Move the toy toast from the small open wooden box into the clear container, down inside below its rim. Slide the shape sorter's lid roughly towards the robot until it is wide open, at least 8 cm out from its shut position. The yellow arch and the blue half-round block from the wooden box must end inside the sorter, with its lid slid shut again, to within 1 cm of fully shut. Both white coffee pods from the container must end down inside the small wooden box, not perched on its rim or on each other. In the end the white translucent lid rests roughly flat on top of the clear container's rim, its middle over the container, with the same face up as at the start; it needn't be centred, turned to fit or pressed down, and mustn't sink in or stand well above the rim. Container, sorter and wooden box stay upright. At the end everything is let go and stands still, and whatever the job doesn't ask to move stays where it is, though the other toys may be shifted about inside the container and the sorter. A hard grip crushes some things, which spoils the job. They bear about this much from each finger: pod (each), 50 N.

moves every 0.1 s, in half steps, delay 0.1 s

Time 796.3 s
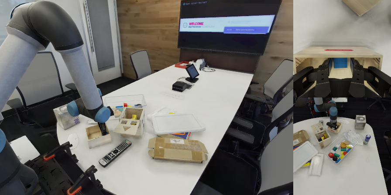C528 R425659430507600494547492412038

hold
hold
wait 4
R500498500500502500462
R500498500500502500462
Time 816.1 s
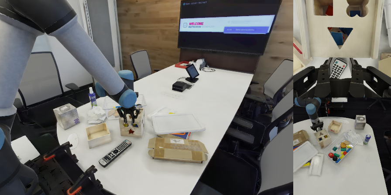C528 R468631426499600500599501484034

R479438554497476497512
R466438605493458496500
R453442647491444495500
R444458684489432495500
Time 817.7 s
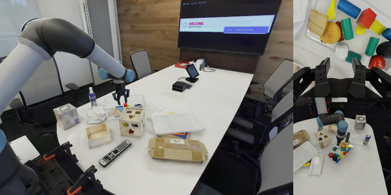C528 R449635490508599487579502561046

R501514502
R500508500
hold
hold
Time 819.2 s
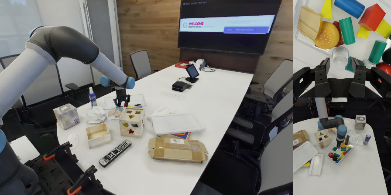C528 R450647489508599488579501561046

R502536492
R502526492
R502516494
R502510494
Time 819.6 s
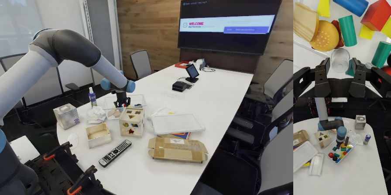C528 R450652489508599488579501561046

R501506496
R501504496
R501504496
R501502496
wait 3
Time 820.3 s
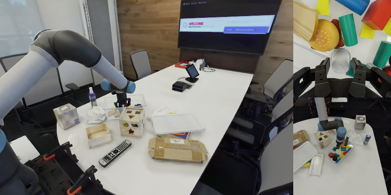C528 R451653488507599488580502561046

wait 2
R499498502502500501460
R499498502502500501460
R499498502502500501460
hold
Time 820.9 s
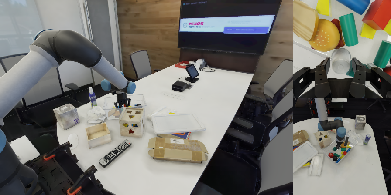C528 R450653488507599488580502561041

R497484503500500500463
R494470505500500500463
R485428508500500500463
R478388512
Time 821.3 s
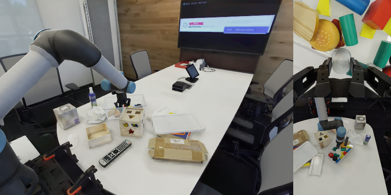C528 R450652488507599488580502560037

R462346507
R452314500500502500490
R445324475500504500490
R442344451500506500490
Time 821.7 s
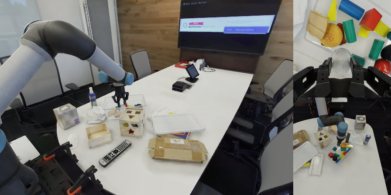C528 R447637489507599488580502560037

R439392411500508500490
R437434376500510500490
R432466339500514500490
R426488310501516498490
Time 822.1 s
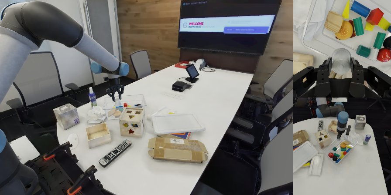C528 R440622480506599488582502558037

R424500291501518498490
R421508278501518498490
R421518273501518498490
R421528273500518500490
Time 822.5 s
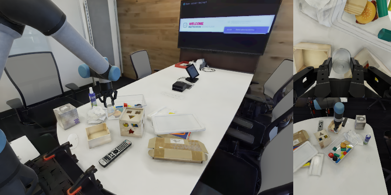C528 R431622456506599487586502552037

R429544299500516500490
R438556324502514501490
R455560373502510501490
R470558413502508499490
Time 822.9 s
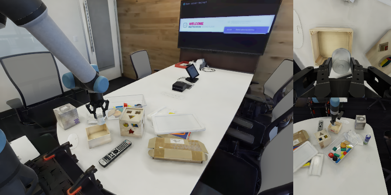C528 R422627431505599487589502546037

R482544451
R491534474
R496522486
R500514494
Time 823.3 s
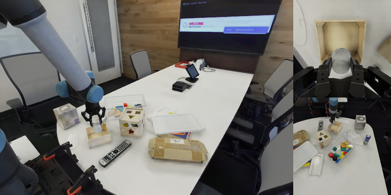C528 R419633423505599488590501544037

R501508498
R501504498
hold
hold
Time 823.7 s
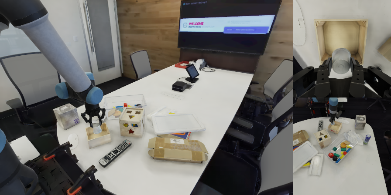C528 R419634423505599488590501543037

hold
R500516500
R500532500
R500558500
R500580500
R500588500498498499490
R500588500
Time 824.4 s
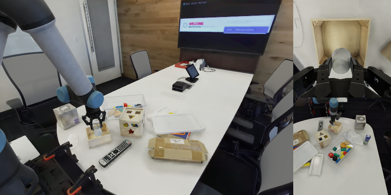C528 R419640422505599488590501543037

R500574500
R499558502
R499540504
R501526504
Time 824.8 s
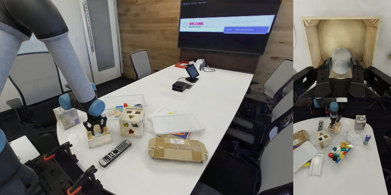C528 R419650422505599487590501543037

R500514506
R500508506
R500504506
R500500506
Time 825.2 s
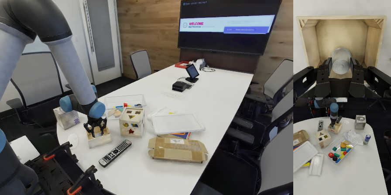C528 R419652422505599486590501544037

R500500506
R501498504
R501498504
hold
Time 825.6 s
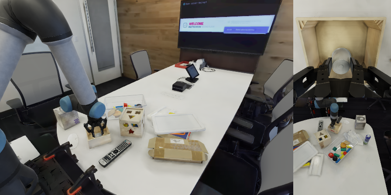C528 R419652422505599487590501544037

hold
hold
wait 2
R501500498499500502514
R501498498499500502509
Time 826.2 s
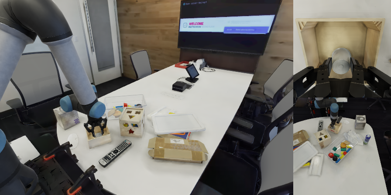C528 R419652423505599487590501544037

R502486501500502500509
R503474503500502500509
R515446526501510496508
R526422545500518494500
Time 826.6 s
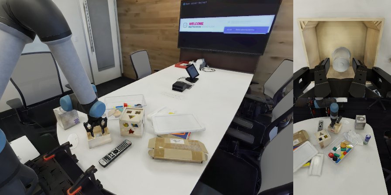C528 R419651423505599487590502544047

R549406586500534487500
R568396621499548483500
R585402653500560479500
R596408673499568475500
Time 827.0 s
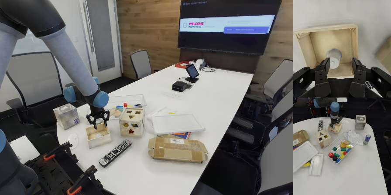C528 R424641431507599485595498533046

R604420688500574473500
R608432694500576471500
R612446697503578470500
R613456699503578470500
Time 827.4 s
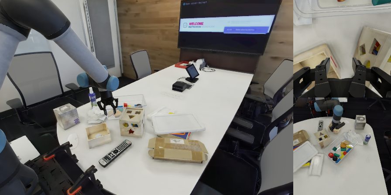C528 R436631453513598483599488504046

R615470698505578468500
R617480699506578466500
R618504682508576467500
R618524668507572469500
